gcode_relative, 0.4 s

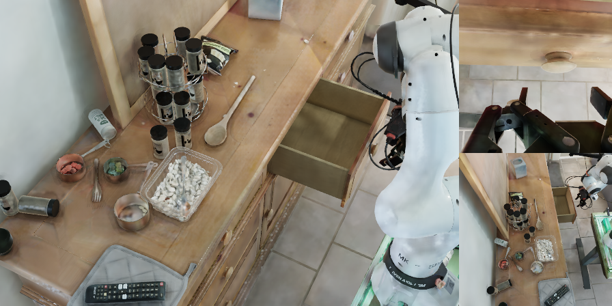R 195 -457 104, 47 -3 -88, 9 -99 8, 80. Camera 20 768 1462, 33 -55 -77, -85 -52 0

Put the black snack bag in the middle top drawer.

G91 G1 X11.1 Y38.8 Z87.6 A-3.1 B11.4 C17.0 S78.8
